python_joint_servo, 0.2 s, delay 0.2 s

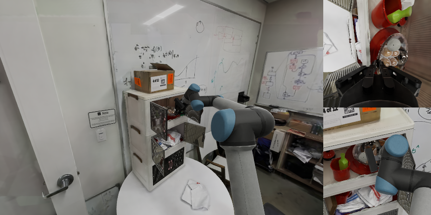R joints -202 -60 63 -123 -71 -119, 829 -97 627, 56 13 -82, 80 18 58, 9. Camera -17 497 1009, 84 -45 -31, -47 -88 -1
arm.servo_j([-3.520, -1.054, 1.102, -2.149, -1.235, -2.076])
arm.gripper.move(0.009)

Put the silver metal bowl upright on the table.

arm.servo_j([-3.537, -1.139, 1.172, -2.178, -1.204, -2.070])
arm.gripper.move(0.000)
